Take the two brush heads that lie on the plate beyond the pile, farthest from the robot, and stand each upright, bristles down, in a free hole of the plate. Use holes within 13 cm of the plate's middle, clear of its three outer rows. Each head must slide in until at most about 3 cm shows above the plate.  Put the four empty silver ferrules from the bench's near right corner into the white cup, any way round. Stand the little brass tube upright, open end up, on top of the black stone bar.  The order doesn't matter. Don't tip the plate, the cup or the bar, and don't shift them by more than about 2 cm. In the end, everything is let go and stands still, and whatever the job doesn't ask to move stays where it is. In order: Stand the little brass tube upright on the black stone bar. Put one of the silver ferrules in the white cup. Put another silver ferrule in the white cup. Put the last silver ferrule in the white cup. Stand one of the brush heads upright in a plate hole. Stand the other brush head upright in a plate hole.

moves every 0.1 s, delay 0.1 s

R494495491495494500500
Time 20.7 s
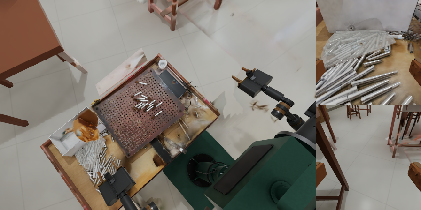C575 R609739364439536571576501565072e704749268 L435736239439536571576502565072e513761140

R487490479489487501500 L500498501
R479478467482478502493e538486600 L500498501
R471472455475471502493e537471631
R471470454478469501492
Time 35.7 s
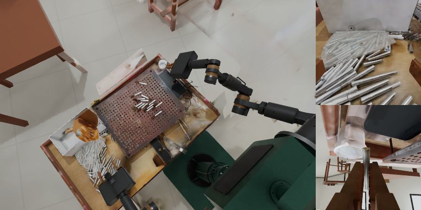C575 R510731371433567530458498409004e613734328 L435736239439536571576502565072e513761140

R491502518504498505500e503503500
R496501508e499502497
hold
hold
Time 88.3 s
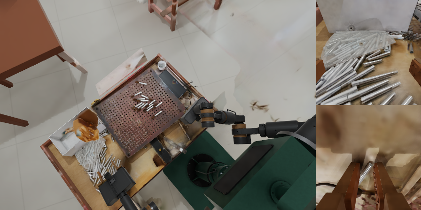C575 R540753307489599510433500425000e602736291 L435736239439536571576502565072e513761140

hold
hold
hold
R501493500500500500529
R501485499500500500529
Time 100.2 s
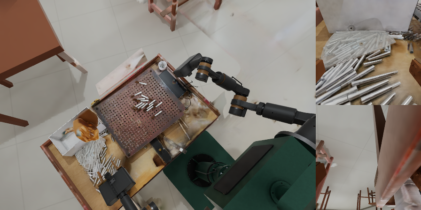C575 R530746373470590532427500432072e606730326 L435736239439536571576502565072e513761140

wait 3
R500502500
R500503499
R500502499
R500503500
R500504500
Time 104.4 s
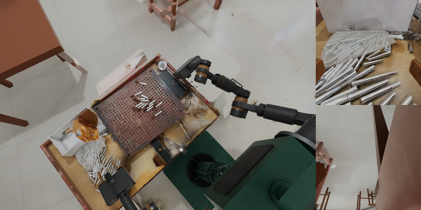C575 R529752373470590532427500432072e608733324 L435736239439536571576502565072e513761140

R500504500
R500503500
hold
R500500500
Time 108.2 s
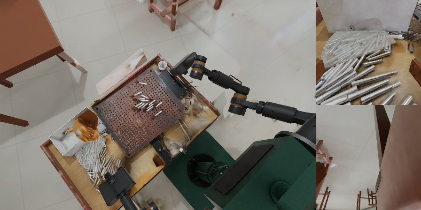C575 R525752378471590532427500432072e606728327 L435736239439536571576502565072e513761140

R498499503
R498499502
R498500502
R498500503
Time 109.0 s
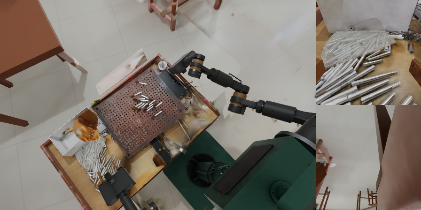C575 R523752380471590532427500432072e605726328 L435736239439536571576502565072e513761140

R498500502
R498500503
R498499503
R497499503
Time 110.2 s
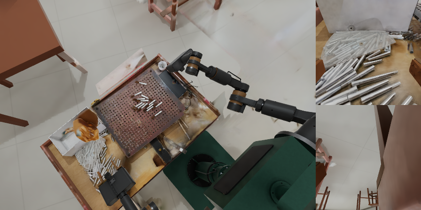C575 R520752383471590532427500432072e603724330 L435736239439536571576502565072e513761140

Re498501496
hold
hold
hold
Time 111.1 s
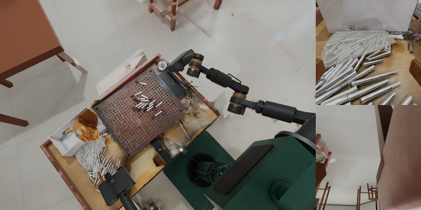C575 R520752384467587535427500432072e604726328 L435736239439536571576502565072e513761140

R498500502
hold
hold
hold
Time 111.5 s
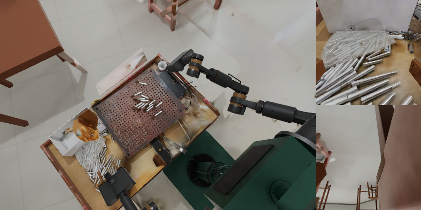C575 R519752384466587536427500432072e604727328 L435736239439536571576502565072e513761140

hold
R500501500
R500503500
R500502500
R500502500
R500503500
R500503500
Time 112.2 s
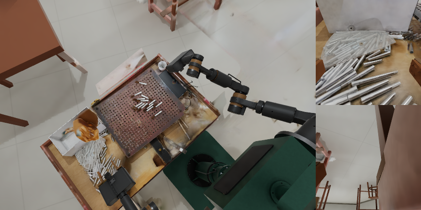C575 R519752384466587536427500432072e604727328 L435736239439536571576502565072e513761140

R500500500
R500500500
hold
hold
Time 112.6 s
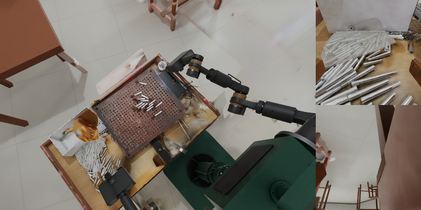C575 R519752385466587536427500432072e605727327 L435736239439536571576502565072e513761140

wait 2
R501500499
R501500498
R502500497
R503501496
R504501495
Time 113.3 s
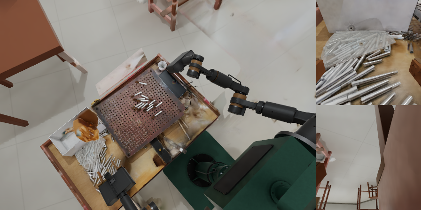C575 R520752384466587536427500432072e605728327 L435736239439536571576502565072e513761140

R505500494
R506500494
R506500494
R504501496
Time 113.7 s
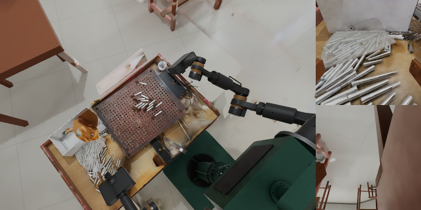C575 R522752381466587536427499432072e606730326 L435736239439536571576502565072e513761140

R504500496
R505500495
R504500495
R504500496
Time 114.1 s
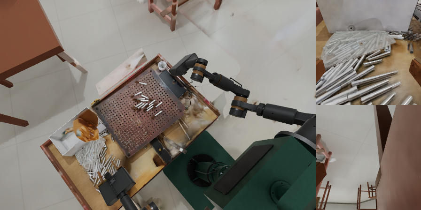C575 R524753379466587536427499432072e607732325 L435736239439536571576502565072e513761140

R504501496
R504501496
R504500496
R502500498
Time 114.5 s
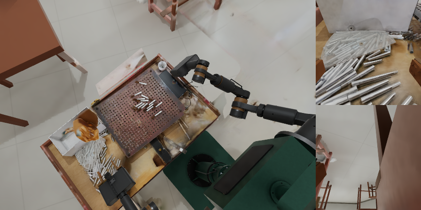C575 R525753378466587536427499432072e608733323 L435736239439536571576502565072e513761140

R502500498
R502500497
R502500497
R503500498
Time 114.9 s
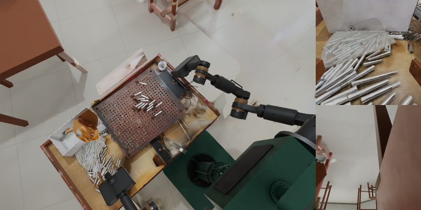C575 R526753377466587536427499432072e609734323 L435736239439536571576502565072e513761140

R503502498
R502502497
R502500497
R503500497
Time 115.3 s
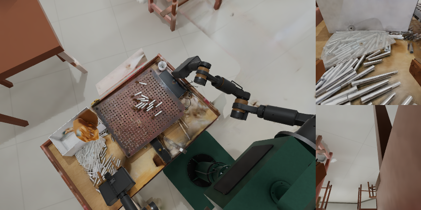C575 R527753376465586537427499432072e610735322 L435736239439536571576502565072e513761140

R503501497
R503501498
R502500499
R501500498
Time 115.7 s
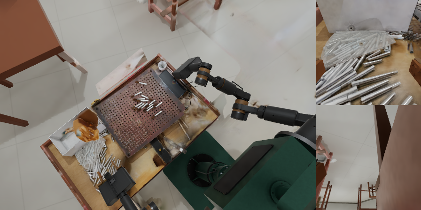C575 R528753375465586537427499432072e610736322 L435736239439536571576502565072e513761140

R502500498
R502500499
hold
hold
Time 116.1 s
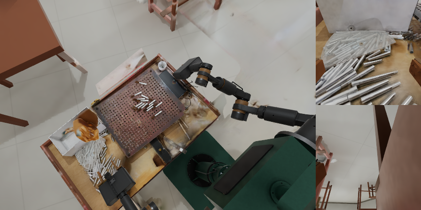C575 R528753374465586536427499432072e610736321 L435736239439536571576502565072e513761140

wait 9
R500498500
R500497500
R500500500
R500500500
hold
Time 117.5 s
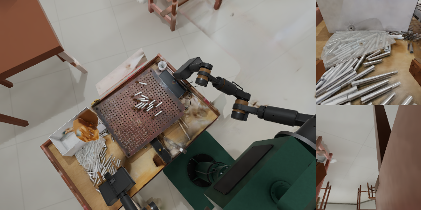C575 R529753374466587536427500432072e610736321 L435736239439536571576502565072e513761140

hold
R500498500
R500497500
R499497500
R500496500
R500500500
R500500500
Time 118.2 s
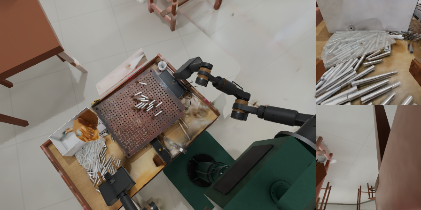C575 R529752374466587536427500432072e610735322 L435736239439536571576502565072e513761140

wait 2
R499499499
hold
R498500499
R498499499
R498498498
R498499498
R498499498
R497499498
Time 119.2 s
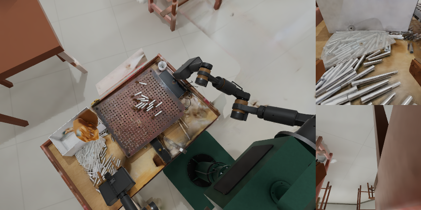C575 R528752374466587536427500432072e609735321 L435736239439536571576502565072e513761140

R498500499
hold
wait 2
R501499504
R503498508
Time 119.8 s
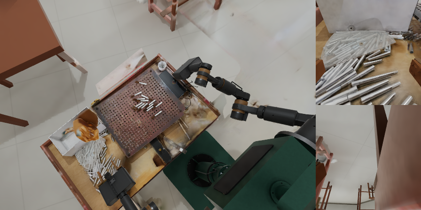C575 R528751373466587536427500432072e609735322 L435736239439536571576502565072e513761140

R496499513
R487500516
R486499516
R488499514
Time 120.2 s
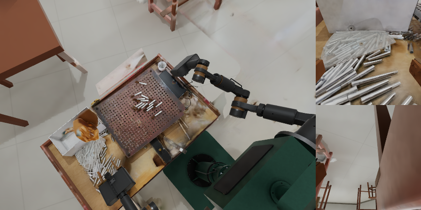C575 R525751379466587536427500432072e607732324 L435736239439536571576502565072e513761140

R493501509
R497501504
R499501502
hold
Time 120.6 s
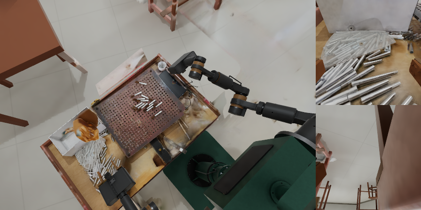C575 R522751382466587536427500432072e606729326 L435736239439536571576502565072e513761140

hold
hold
R499501500
R499503500
R500502499
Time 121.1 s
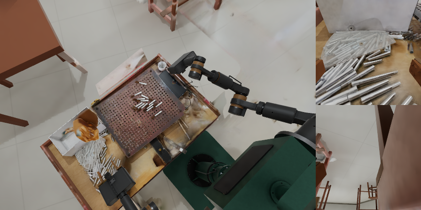C575 R521752382466587536427500432072e606729326 L435736239439536571576502565072e513761140

R500502499
R500503500
R500503500
R500502500
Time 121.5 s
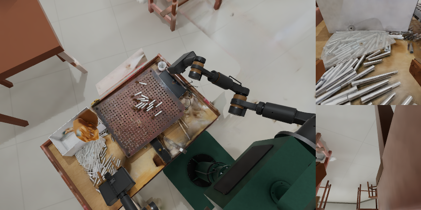C575 R521752382466586537427500432072e606729326 L435736239439536571576502565072e513761140

R500500500
hold
R500500500
R500499500
hold
R501500499
R502499498
R504499496
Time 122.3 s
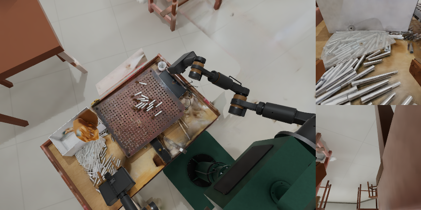C575 R522752382466587537427500432072e606730326 L435736239439536571576502565072e513761140

R505500495
R505500494
R505500494
R504500496
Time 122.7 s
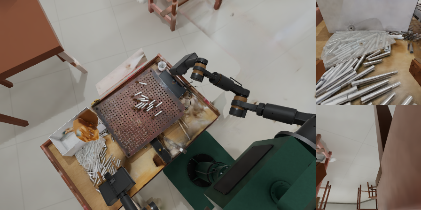C575 R524752380465587536427499432072e607731325 L435736239439536571576502565072e513761140

R504500496
R504500495
R504500496
R503500497
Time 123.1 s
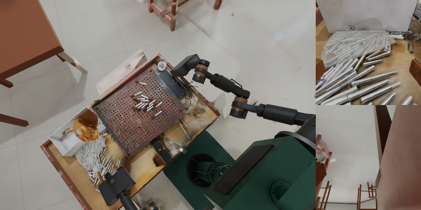C575 R525752378465587536427499432072e608733324 L435736239439536571576502565072e513761140

R502500498
R502500497
R502500497
R502500498
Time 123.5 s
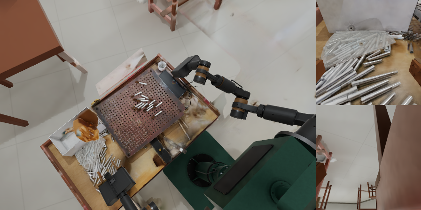C575 R526752377465586536427499432072e609734323 L435736239439536571576502565072e513761140

R503500498
R503500497
R502499497
R502499497
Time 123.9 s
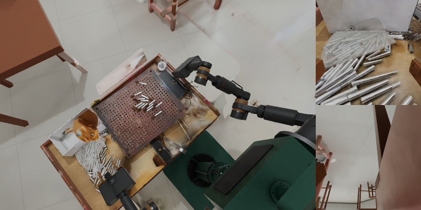C575 R527752376465586536427499432072e609735322 L435736239439536571576502565072e513761140

R503500498
R503500498
R502500497
hold
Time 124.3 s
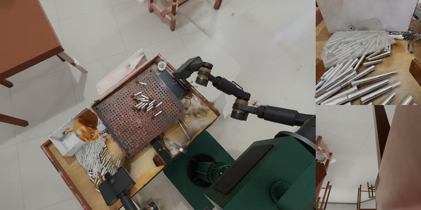C575 R528752374465587536427499432072e610736322 L435736239439536571576502565072e513761140

R501500499
R502500499
hold
hold
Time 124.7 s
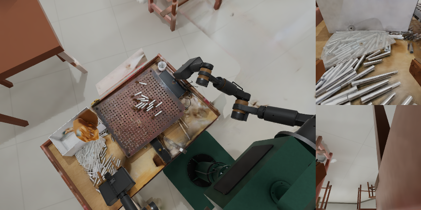C575 R529752374465586536427499432072e610736321 L435736239439536571576502565072e513761140

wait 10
R501500499497500497500
R501501498493500494500
R501500499492500493500
R502499499492500493500
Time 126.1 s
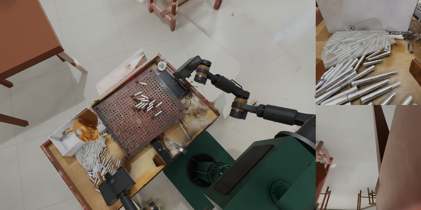C575 R529752373471591531427500432072e607732323 L435736239439536571576502565072e513761140

R501499498492500492500
R501499498492500492500
R501498498492500493500
R502499498492500493500
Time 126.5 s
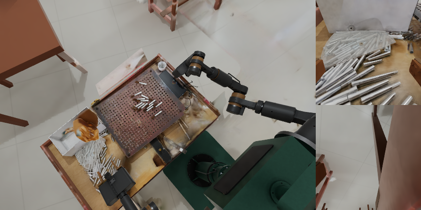C575 R530753372482597519427500432072e601724327 L435736239439536571576502565072e513761140

R501499498495500495500
R500499497497500497500
R499502497
R499501497
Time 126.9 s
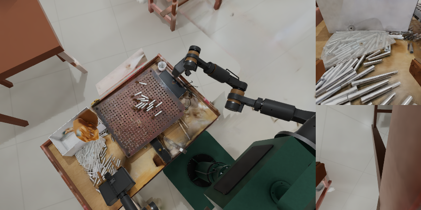C575 R531753371489599511427500432072e598718329 L435736239439536571576502565072e513761140

R499500497
hold
R500500500
hold
R500499500
R500500500
R500500500
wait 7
R499500499
R499498499
R500496500
R502496497499500499500
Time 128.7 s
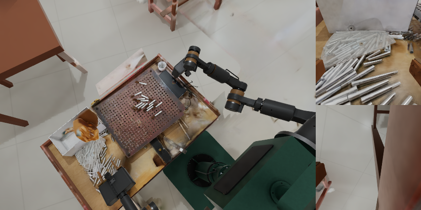C575 R531753371490599511427500432072e598718329 L435736239439536571576502565072e513761140

R505496495
R507498493498500498500
R508499490497500497500
R507500491498500498500
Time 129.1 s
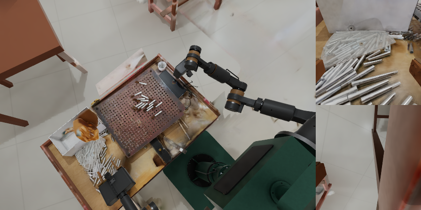C575 R534751368493599508427501432072e598718329 L435736239439536571576502565072e513761140

R505500492498500499500
R502500494
R499500496
R498500497
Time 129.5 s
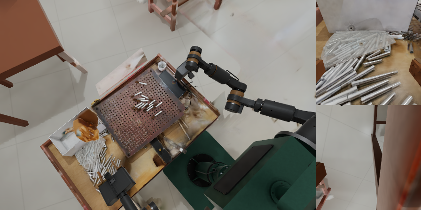C575 R536752365495600506427500432072e598719328 L435736239439536571576502565072e513761140

R497500498
R498500498
R498500498
R498500499
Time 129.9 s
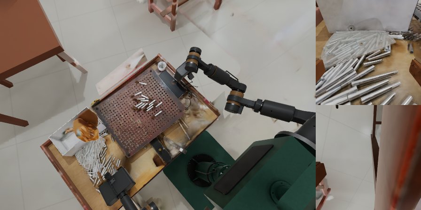C575 R535752364495600506427500432072e597719327 L435736239439536571576502565072e513761140

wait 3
R499499499
hold
R498500499
R498500498
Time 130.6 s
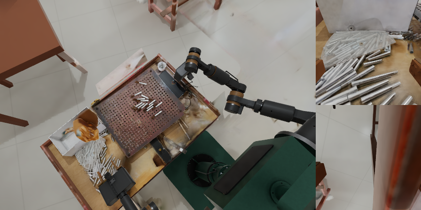C575 R535752364495600505427500432072e597719327 L435736239439536571576502565072e513761140

hold
hold
R501490501502500501500
R502480502503500503500
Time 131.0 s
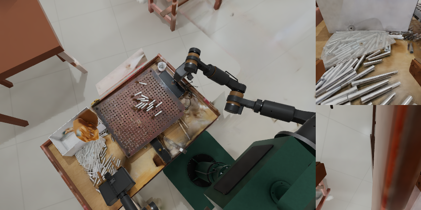C575 R535751363494600506427500432072e597718327 L435736239439536571576502565072e513761140

R497475499505492504500
R493472497508484504500
R492483496507475501495
R491495496506467497500
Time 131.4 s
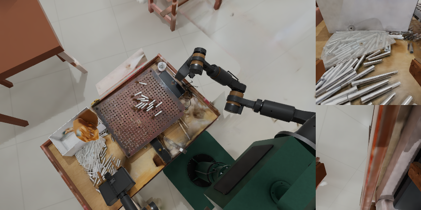C575 R532741362487598513441503419071e597718327 L435736239439536571576502565072e513761140

R490499496506466495495
R489499496505466495500
R489499496505466495494
R490499496506466495495
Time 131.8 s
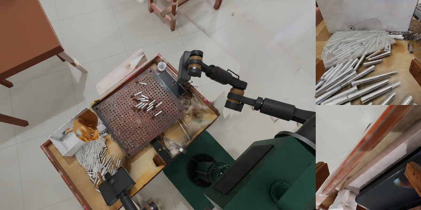C575 R528740360487598514492512401065e597715330 L435736239439536571576502565072e513761140

R490499496505466496495
R490499496505466496500
R490499497505469496495
R491499497505471496500
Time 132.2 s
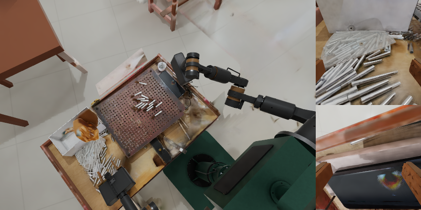C575 R523740358485598514544519412060e596712332 L435736239439536571576502565072e513761140

R494499498504480497500
R496499499502489498500
R498500499501495499500
Re498502496
